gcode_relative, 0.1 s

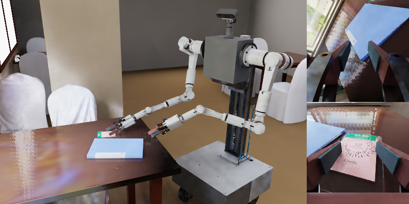R 790 -362 16, 91 -21 -36, -23 -97 0, 65. L 697 12 124, 70 -52 -49, -68 -29 -67, 34. Base. Camera 1575 1203 864, -56 -75 -34, -80 60 0

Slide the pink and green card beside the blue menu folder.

T1 G91 G1 X0.1 Y1.1 Z0.0 A0.1 B0.2 C0.1 S65.4
T2 G91 G1 X0.0 Y0.0 Z0.0 A0.0 B0.0 C0.0 S34.2
